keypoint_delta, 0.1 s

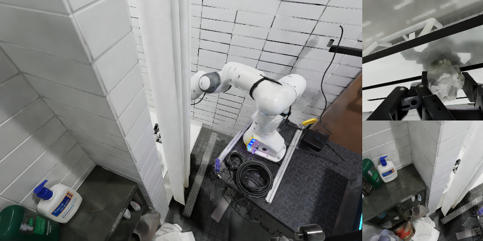R -196 1136 784, -53 74 -42, 61 0 -79, 46. Camera 838, 0 76 65, 100 0 0

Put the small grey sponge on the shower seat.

R500498503525502469475502532
